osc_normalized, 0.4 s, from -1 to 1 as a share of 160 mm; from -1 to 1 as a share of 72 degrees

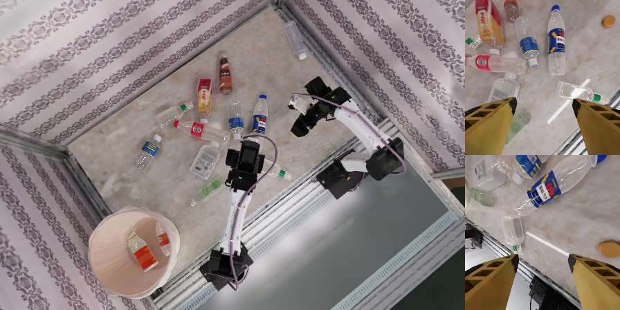R 243 -239 146, 11 47 -88, 33 -85 -41, 69. L 269 -4 180, 34 -33 -88, -73 -68 -4, 78. Camera 148 148 1368, 12 -9 -99, -61 -80 0

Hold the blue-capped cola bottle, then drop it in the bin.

[0.011, 0.046, 0.011, 0.023, 0.013, -0.019, -0.50, -0.035, -0.140, -0.109, -0.023, 0.002, -0.006, -0.68]
